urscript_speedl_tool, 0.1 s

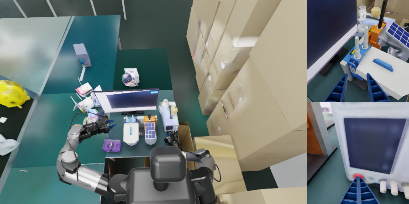R 131 1427 607, -30 34 89, 95 0 32, 0. L -305 1136 557, 70 48 54, 60 3 -80, 32. Camera 1450, 0 83 55, 100 0 0

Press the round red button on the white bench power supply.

speedl(in_tool([0.006, 0.003, 0.009, 0.00, 0.00, 0.00]), a=5) # right
rq_move(255) # right
speedl(in_tool([0.000, 0.000, 0.000, 0.00, 0.00, 0.00]), a=5) # left
rq_move(175) # left
